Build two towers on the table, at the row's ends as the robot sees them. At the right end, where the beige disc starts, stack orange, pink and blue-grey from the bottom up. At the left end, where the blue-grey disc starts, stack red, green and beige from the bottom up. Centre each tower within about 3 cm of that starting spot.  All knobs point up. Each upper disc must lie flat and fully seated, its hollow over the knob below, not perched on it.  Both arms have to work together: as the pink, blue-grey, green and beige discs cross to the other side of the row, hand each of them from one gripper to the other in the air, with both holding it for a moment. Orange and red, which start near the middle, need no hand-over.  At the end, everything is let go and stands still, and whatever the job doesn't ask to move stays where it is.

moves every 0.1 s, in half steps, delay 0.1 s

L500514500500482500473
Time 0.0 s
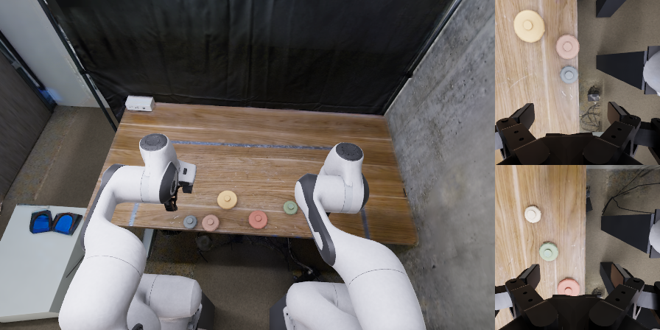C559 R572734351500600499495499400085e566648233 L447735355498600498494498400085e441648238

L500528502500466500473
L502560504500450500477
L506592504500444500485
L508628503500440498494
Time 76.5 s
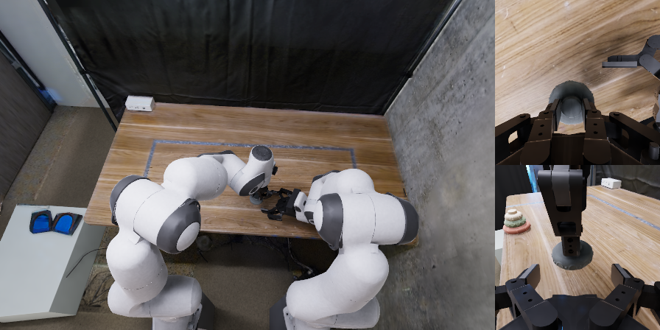C559 R528783376418540541545501589085e571648306 L520780379500600498589499455025e456648308

R501486486
R501486488
R499486488
R499488490
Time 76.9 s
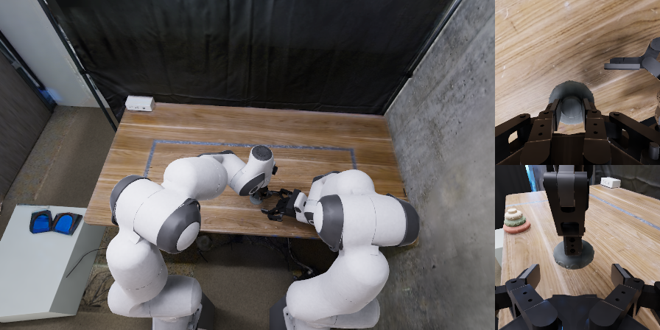C559 R528783375419541542546500589085e571647304 L520780380500600498589499455025e456648308

R500494494
hold
hold
R502504504
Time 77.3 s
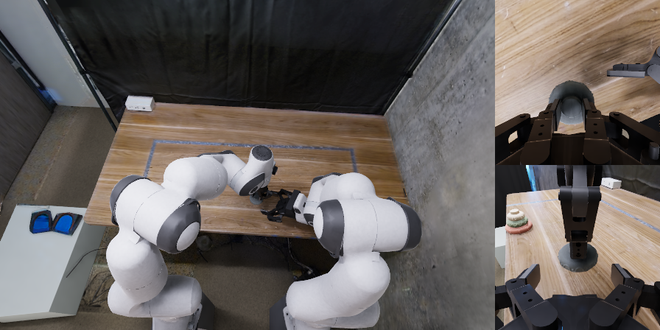C559 R528781374419541542546499589085e570646301 L520780380500600498589499455025e456648308

R502504504
R500504504
R500504504
R498504502
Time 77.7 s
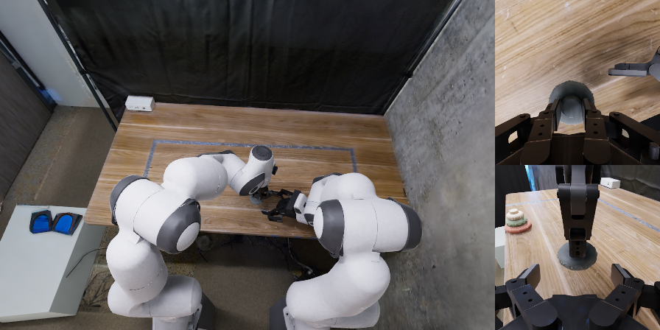C559 R528781374419541542546499589085e570646301 L520780380500600499589500455025e456648308

R498504502
R498504502
R498504504
R498502504
R498502504
hold
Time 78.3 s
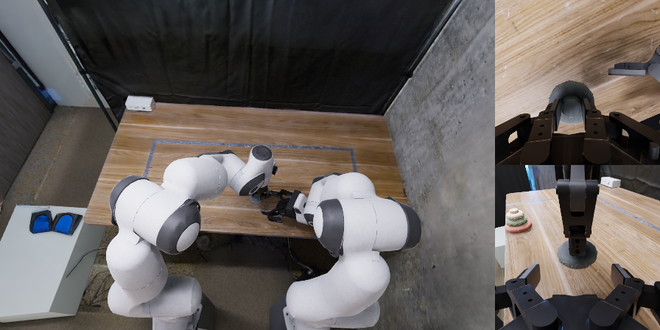C559 R528782374419541542546499589085e570646302 L520780380500600499589500455025e456648308

hold
hold
hold
hold
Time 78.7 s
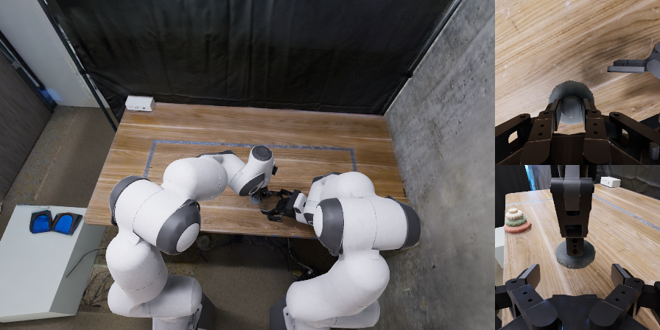C559 R528782374419541542546500589085e570646302 L520780379499600499589500455025e456648308

hold
R490498505
R481500509
R467502514
R461504517
R461508517
R473508512
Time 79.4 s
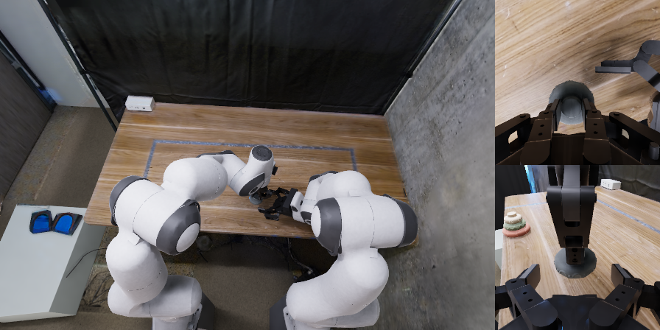C559 R524781376419540542546500589085e569647303 L520780379499600499589500455025e456648308

R479510511
R485510511
R485510511
R483512511
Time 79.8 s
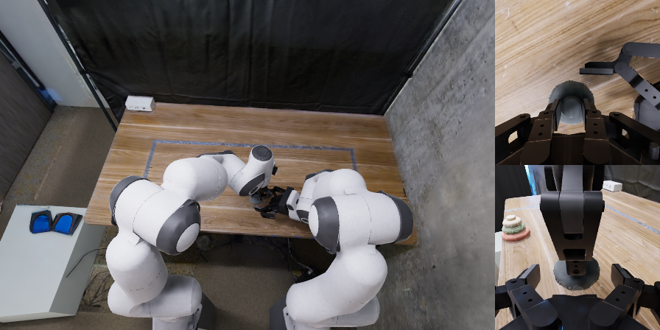C559 R521782378418539542546500589085e568648305 L520780379499600499589500455025e456648308

R483512509
R483512509
R486510507
R492510507
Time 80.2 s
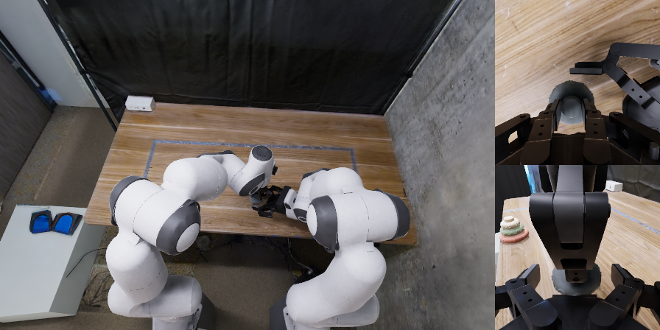C559 R518782379418539542546501589085e567648306 L520780379499600499589500455025e456648308

R496508504
R500508502
R500506502
R500506502
